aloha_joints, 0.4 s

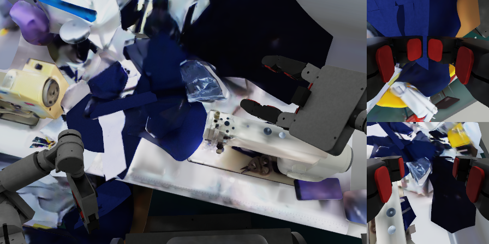R joints 94 83 82 113 44 40 -106, 471 -177 369, 63 45 -63, 77 -47 43, 106. L joints -121 -58 150 -119 -69 117 -17, 152 399 -101, -45 9 -89, -80 -48 35, 2. Camera 69 55 1126, 37 -2 -93, -3 -100 1
[-2.114, -1.009, 2.620, -2.081, -1.204, 2.043, -0.301, 0.02, 1.648, 1.451, 1.439, 1.969, 0.760, 0.702, -1.857, 1.00]

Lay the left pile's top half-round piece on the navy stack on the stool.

[-2.052, -1.007, 2.593, -2.093, -1.139, 2.038, -0.277, 0.00, 1.717, 1.485, 1.389, 1.806, 0.484, 1.089, -1.827, 1.00]
